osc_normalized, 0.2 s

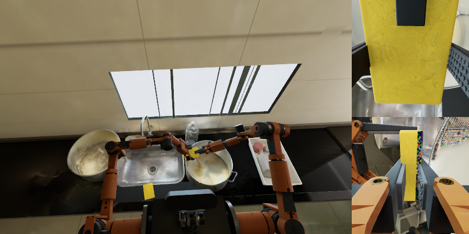R 447 -113 271, -4 89 -46, 3 -46 -89, 11. L 447 -79 247, 3 -52 -86, -100 -4 -1, 71. Camera -63 39 1269, 65 -1 -76, -4 -100 -2

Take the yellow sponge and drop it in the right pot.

[0.000, 0.000, 0.000, 0.001, 0.001, -0.004, 0.77, 0.001, 0.034, 0.062, 0.000, 0.000, 0.000, -1.00]
